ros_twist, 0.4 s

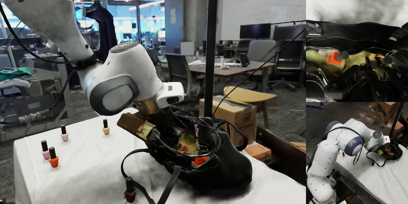R 688 -14 88, 45 3 -89, -8 100 -1, 17. Camera 319 -477 421, 51 80 -31, 84 -55 -4

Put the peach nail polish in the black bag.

twist: {linear: {x: -0.003, y: -0.002, z: 0.002}, angular: {x: 0.00, y: 0.00, z: 0.00}}
gripper: {position: 0.032}
